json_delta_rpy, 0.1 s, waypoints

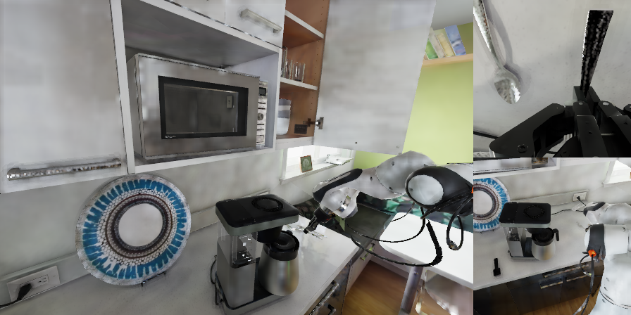R 696 -197 57, 44 22 -87, -45 89 0, 7. Camera 137 613 647, 83 -52 -21, -53 -85 3

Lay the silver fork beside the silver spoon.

{"arm": {"position": {"x": -0.1, "y": -31.2, "z": -3.4}, "rotation": {"roll": -0.1, "pitch": -0.2, "yaw": -0.3}, "grip": 0.00}}
